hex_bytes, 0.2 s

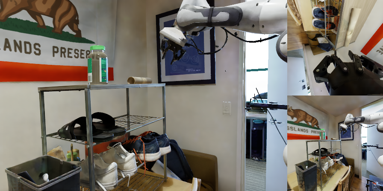R 134 -133 1026, -30 74 60, -77 -56 31, 53. Camera 621, 0 6 100, 100 2 0

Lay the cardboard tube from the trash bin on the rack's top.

done
